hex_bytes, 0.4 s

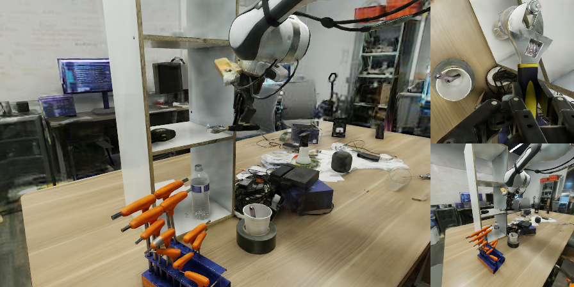R 68 174 780, -22 94 26, -19 -30 93, 25. Camera 543, 0 29 96, 100 0 0

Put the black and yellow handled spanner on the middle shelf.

A469378847C68356A1FFD
